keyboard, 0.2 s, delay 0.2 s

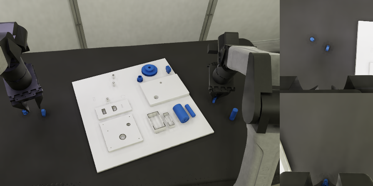R 252 681 585, 3 90 43, 100 0 -7, 10. L -303 569 454, -14 94 32, 91 0 42, 26. Camera 711, -1 75 66, 100 1 0

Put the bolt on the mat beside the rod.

R> w1 x10 L> x1
